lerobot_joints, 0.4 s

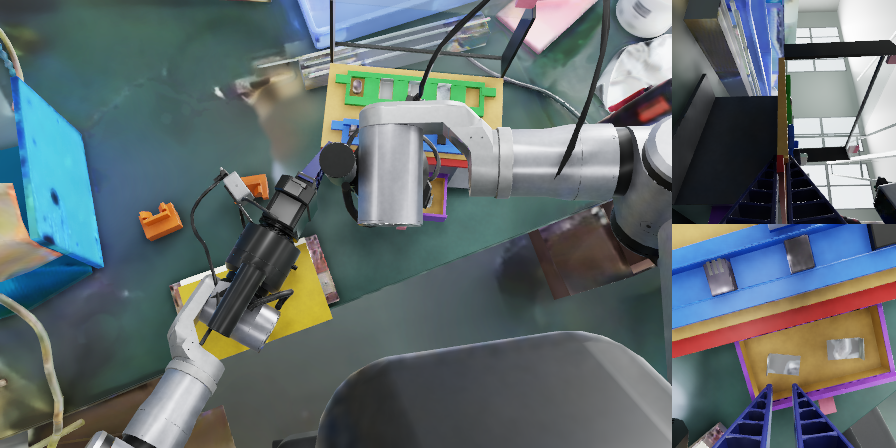R joints -78 -37 76 -97 -60 83 19, 391 -77 97, 26 -12 -96, -48 -88 -2, 17. L joints -16 18 -35 -72 10 -23 -9, 468 -1 106, 82 -57 0, 0 0 100, 8. Camera 152 36 919, 24 -4 -97, -15 -99 0
{"right_j1.pos": -77.7, "right_j2.pos": -36.6, "right_j3.pos": 75.6, "right_j4.pos": -96.6, "right_j5.pos": -60.3, "right_j6.pos": 83.2, "right_j7.pos": 19.1, "right_grip.pos": 16, "left_j1.pos": -16.0, "left_j2.pos": 18.3, "left_j3.pos": -35.3, "left_j4.pos": -71.7, "left_j5.pos": 10.3, "left_j6.pos": -23.2, "left_j7.pos": -8.5, "left_grip.pos": 8}

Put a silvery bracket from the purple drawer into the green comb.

{"right_j1.pos": -77.5, "right_j2.pos": -34.5, "right_j3.pos": 73.5, "right_j4.pos": -88.3, "right_j5.pos": -65.0, "right_j6.pos": 81.9, "right_j7.pos": 15.3, "right_grip.pos": 15, "left_j1.pos": -16.0, "left_j2.pos": 18.3, "left_j3.pos": -35.3, "left_j4.pos": -71.7, "left_j5.pos": 10.3, "left_j6.pos": -23.2, "left_j7.pos": -8.5, "left_grip.pos": 0}
